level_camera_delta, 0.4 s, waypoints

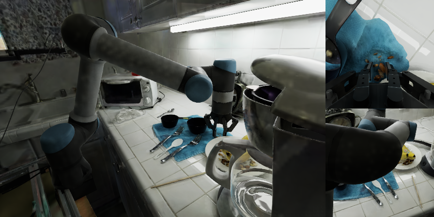R 209 379 581, -1 100 0, 90 1 -45, 26. Camera 402, -3 39 92, 100 8 0

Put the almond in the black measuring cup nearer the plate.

R493499508500506500501
